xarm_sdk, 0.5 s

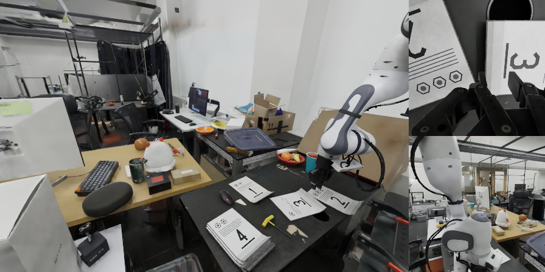R 398 -263 91, 4 8 -100, 40 91 9, 35. Camera 241 588 615, 72 -60 -36, -64 -77 0
arm.set_servo_cartesian([398.4, -262.6, 91.2, 174.7, 0.2, 156.5])
arm.set_gripper_position(343)

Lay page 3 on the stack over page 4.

arm.set_servo_cartesian([404.2, -260.8, 52.2, 175.0, 0.3, 156.4])
arm.set_gripper_position(345)
